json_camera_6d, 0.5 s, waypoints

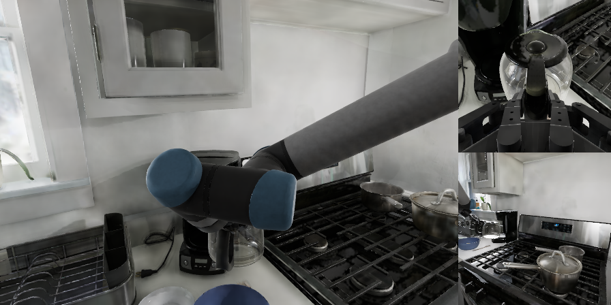R -9 172 571, 23 49 84, 96 1 -27, 27. Camera 497, -4 -98 -21
{"arm": {"position": [-0.009, 0.172, 0.571], "rotation": [0.144, -0.870, 0.472, 0.963, 0.013, -0.269], "gripper": 0.027}}

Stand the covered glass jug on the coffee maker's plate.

{"arm": {"position": [-0.067, 0.185, 0.626], "rotation": [0.126, -0.913, 0.388, 0.963, 0.019, -0.270], "gripper": 0.000}}
